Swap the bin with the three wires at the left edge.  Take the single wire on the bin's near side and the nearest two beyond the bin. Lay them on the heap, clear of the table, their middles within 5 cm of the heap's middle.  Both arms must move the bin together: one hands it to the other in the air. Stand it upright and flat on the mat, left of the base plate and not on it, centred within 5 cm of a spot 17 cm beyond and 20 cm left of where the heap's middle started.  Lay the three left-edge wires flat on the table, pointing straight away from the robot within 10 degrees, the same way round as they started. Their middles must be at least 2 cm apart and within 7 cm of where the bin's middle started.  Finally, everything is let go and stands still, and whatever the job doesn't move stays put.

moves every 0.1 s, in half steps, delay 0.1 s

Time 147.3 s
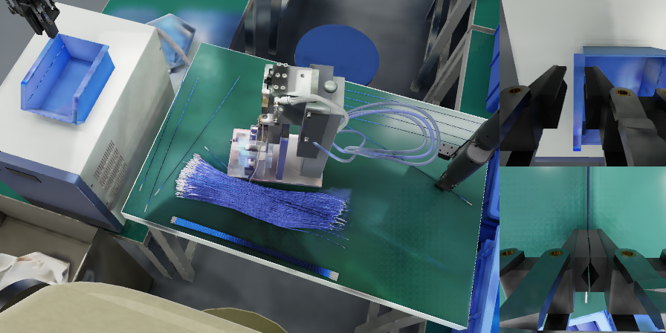C566 R605737345501600501563498577001e602653275 L389691415500600501595500469016e376623349

R500478500
R500478500498500501499
R500474500497500503499
R501482502
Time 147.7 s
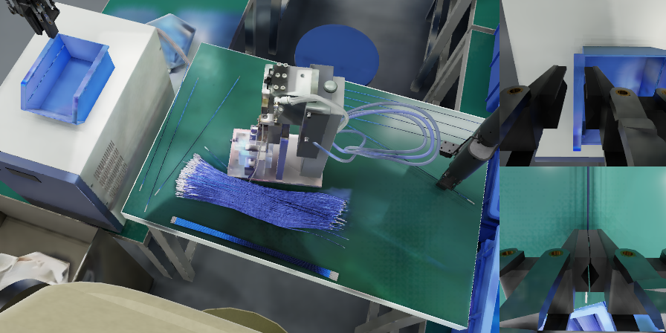C566 R605733345501600500563500578001e602652275 L389691415500600501595500469016e376623349

R500494500
hold
hold
hold
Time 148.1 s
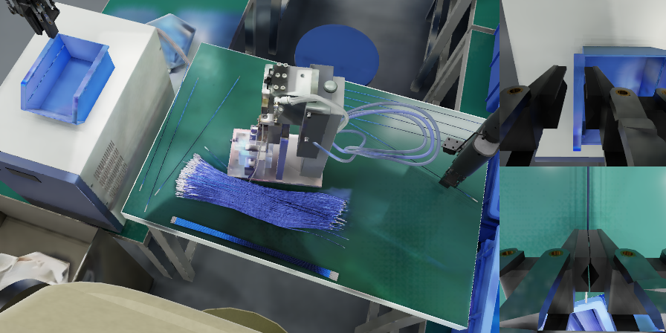C566 R605732345500600500563500578001e603651275 L389691415500600501595500469016e376623349

hold
Re500500500
R498498494501504502499e506508494
R495494485500506506499e518518484
R496490474501506510499e526526477
R494486464502508512499e533534466
R494486451500506513499e537538460
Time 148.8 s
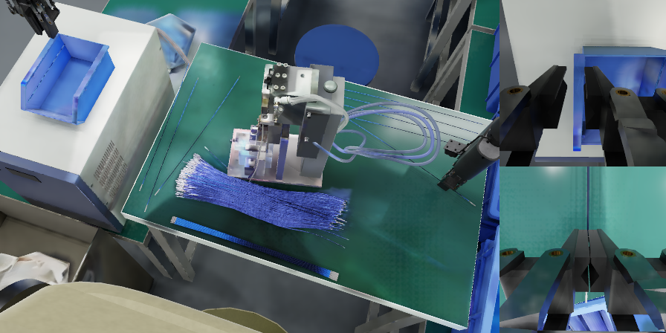C566 R603729341493600501567503575001e607656271 L389691415500600501595500469016e376623349

R492484437499504511499e540538455
R491482423497504509499e544540448
R493484410494500508499e542536444
R493484397493496504499e543534439
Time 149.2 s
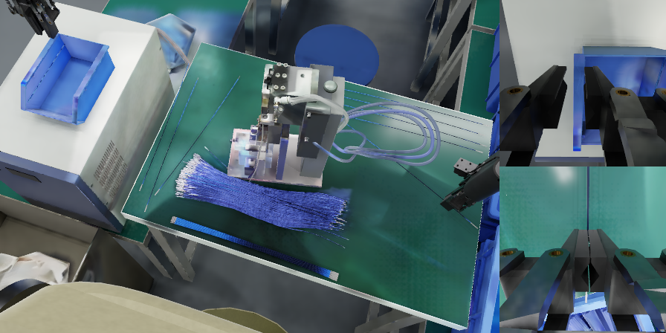C566 R600725325486599500568510573001e616664260 L389691415500600501595500469016e376623349

R494486386492494503499e542532436
R496488379492492501499e537528435
R499490376489490497499e535522440
R501492382488488496499e530516446
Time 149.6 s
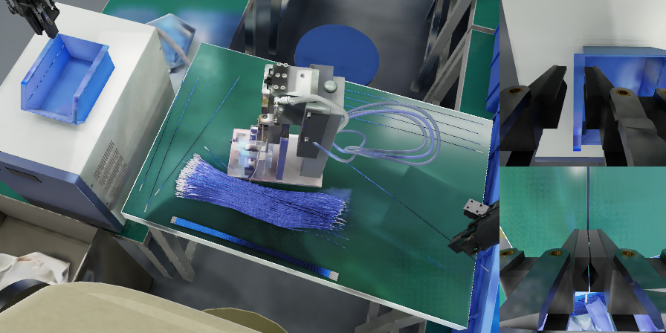C566 R599722300486599492563515576001e623669248 L389691415500600501595500469016e376623349

R504494393489488493499e526512451
R505494408491490492499e520508460
R504496431492492496499e515506470
R504498461495496497499e509502482
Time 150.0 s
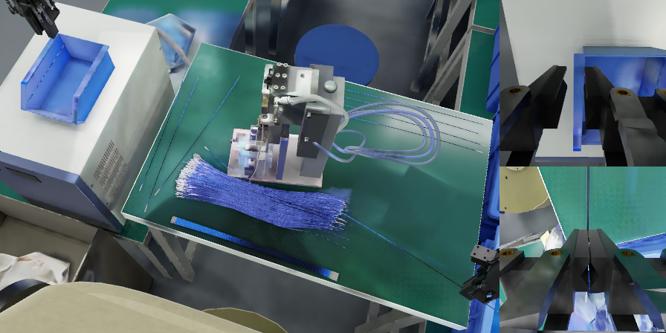C566 R600720283490598486559517579001e628671240 L389691415500600501595500469016e376623349

R503500484e504500492
hold
hold
hold
